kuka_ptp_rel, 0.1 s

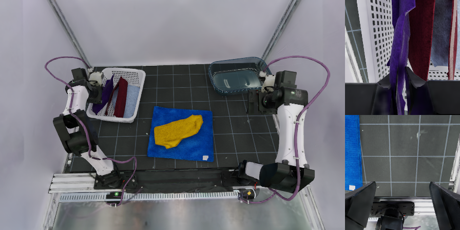R joints -14 69 79 -72 -7 -12, 239 -353 240, 49 0 -87, 0 -100 1, 86. L joints 17 99 79 -41 10 23, 392 413 124, 51 -2 -86, -13 -99 -5, 11. Camera -179 24 954, 50 0 -87, -2 -100 -1

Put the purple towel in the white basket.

L: PTP_REL {A1 -0.18, A2 -2.71, A3 1.75, A4 -1.85, A5 -1.18, A6 -0.17}
L: GRIP(0.1)
